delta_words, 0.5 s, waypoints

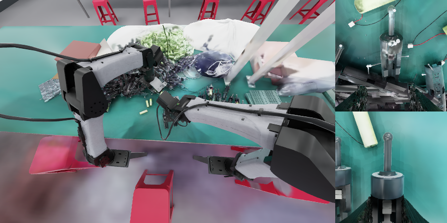R 19 522 198, -8 95 29, 98 3 17, 26. L -123 484 395, -11 97 22, -62 10 -78, 41. Camera 563, -3 92 39, 100 3 0

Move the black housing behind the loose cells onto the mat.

R left 1 down 9 tipnear 1 tipright 1 close 26 L left 6 down 14 away 5 tipaway 1 tipright 1 close 1
